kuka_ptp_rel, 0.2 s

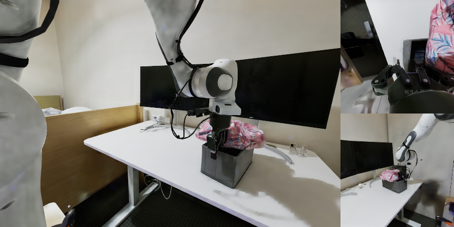R joints 2 13 -18 -128 6 139 84, 519 -149 121, -2 0 -100, 98 -22 -2, 42. Camera 17 -253 374, 82 53 -19, 55 -84 2

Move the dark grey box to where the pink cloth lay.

PTP_REL {A1 -0.03, A2 0.76, A3 0.05, A4 -0.01, A5 0.47, A6 0.72, A7 -0.34}
GRIP(41.8)
